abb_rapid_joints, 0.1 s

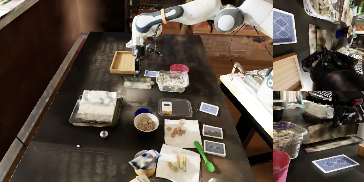R joints -43 70 10 -49 27 101 -28, 665 -325 55, 19 61 -77, 24 73 64, 9. Camera 901 649 770, -18 -75 -64, -97 23 0
MoveAbsJ [-42.8,70.0,10.3,-49.2,27.2,101.4,-28.3], vmax, fine, tool0;
g_MoveTo 8.6;

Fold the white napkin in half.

MoveAbsJ [-43.9,76.4,11.1,-40.1,28.4,97.2,-28.6], vmax, fine, tool0;
g_MoveTo 0.0;
